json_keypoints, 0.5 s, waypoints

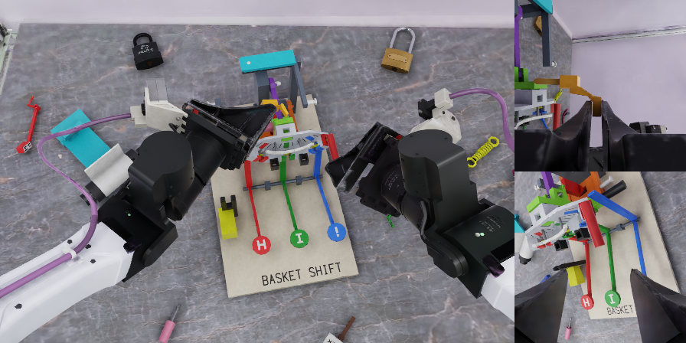R 317 -124 199, 75 29 -59, -13 -81 -57, 60. L 378 6 265, 87 -48 -11, 0 -22 98, 8. Camera 5 6 868, 42 1 -91, 0 -100 -1
{"right": {"points": [226.4, -159.0, 269.9, 321.9, -91.3, 222.0, 311.4, -155.9, 176.3]}, "left": {"points": [273.2, 62.6, 278.8, 378.0, 2.5, 279.1, 377.9, 8.6, 251.9]}}

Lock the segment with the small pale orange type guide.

{"right": {"points": [226.4, -159.0, 269.8, 322.0, -91.4, 222.2, 311.6, -155.8, 176.5]}, "left": {"points": [256.7, 39.0, 264.0, 363.3, -15.9, 275.6, 363.9, -15.3, 255.6]}}
